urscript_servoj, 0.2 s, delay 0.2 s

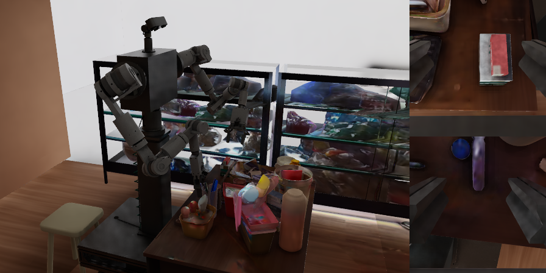R joints 125 -90 -126 -95 20 110 54, 271 -133 52, 14 2 -99, 13 -99 0, 52. L joints 70 72 -72 -116 -55 94 33, 332 245 182, -1 -54 -84, -100 1 0, 72. Camera 849 -1678 947, -32 88 -34, 94 34 0
servoj([2.1825, -1.5791, -2.2074, -1.6545, 0.3556, 1.9171, 0.9423]) # right
rq_move(77) # right
servoj([1.2262, 1.2562, -1.2638, -2.0260, -0.9645, 1.6348, 0.5753]) # left
rq_move(7) # left

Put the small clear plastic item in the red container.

servoj([2.1332, -1.5663, -2.2875, -1.6740, 0.2668, 1.8076, 0.9811]) # right
rq_move(134) # right
rq_move(0) # left
